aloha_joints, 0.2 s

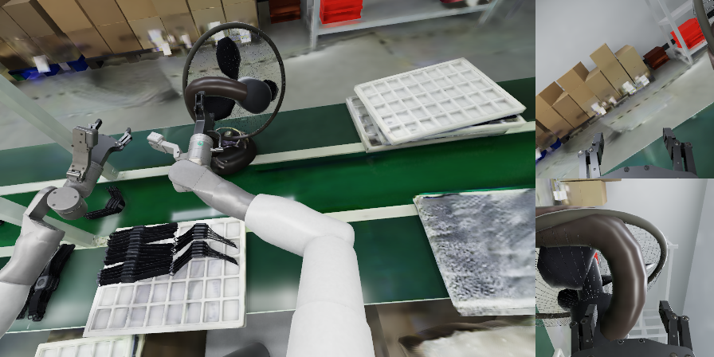R joints 55 12 -72 -78 -36 62 1, 667 -21 345, 100 -3 0, 0 0 100, 72. L joints -23 45 28 -95 -20 13 11, 644 267 335, 99 -14 1, -12 -85 -51, 71. Camera 121 -220 761, 54 7 -84, -6 -99 -13
[-0.403, 0.784, 0.494, -1.654, -0.352, 0.222, 0.197, 0.99, 0.956, 0.212, -1.249, -1.357, -0.635, 1.088, 0.015, 1.00]

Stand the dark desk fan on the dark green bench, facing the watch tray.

[-0.403, 0.784, 0.494, -1.654, -0.352, 0.222, 0.197, 1.00, 0.961, 0.211, -1.244, -1.342, -0.629, 1.075, 0.011, 1.00]
